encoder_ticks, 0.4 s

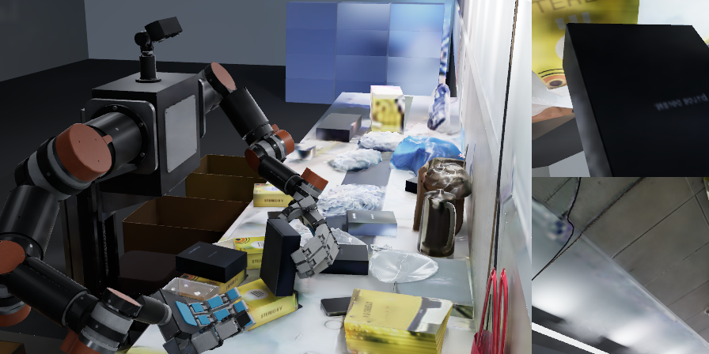R joints 124 -27 44 59 -50 81 118, 420 -534 242, 81 34 47, 28 -94 19, 140, tips -102 -35 149, -164 -201 127, -133 -217 126, -105 -236 123. L joints -130 -101 -50 36 41 35 61, 401 -79 197, -73 -53 -42, 67 -64 -36, 105, tips -102 41 146, -141 181 139, -110 193 139, -61 174 139. Camera 777 -1697 908, -24 92 -30, 97 25 0
3462,1743,2548,2715,1483,2974,3396,140,-102,-35,149,-164,-201,127,-133,-217,126,-105,-236,123,572,899,1476,2461,2519,2448,2748,105,-102,41,146,-141,181,139,-110,193,139,-61,174,139

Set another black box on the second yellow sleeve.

3462,1743,2548,2715,1483,2974,3396,142,-102,-35,149,-164,-201,127,-133,-216,126,-104,-235,124,571,897,1471,2457,2529,2451,2777,100,-101,41,146,-141,181,139,-110,194,139,-60,173,138
